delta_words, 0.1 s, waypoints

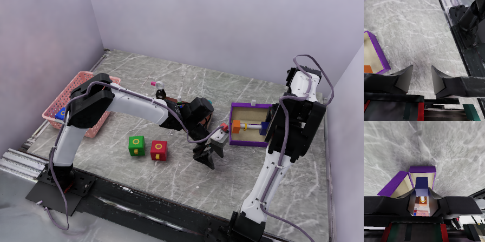R 326 720 546, 0 100 -1, -9 -1 -100, 34. L 118 736 413, 69 51 -51, -58 -2 -81, 56. Camera 799, 0 78 62, 100 1 0

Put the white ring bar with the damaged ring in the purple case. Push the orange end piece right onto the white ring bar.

R right 4 ccw 1 tipright 2 close 34 L right 0 tipaway 0 open 1
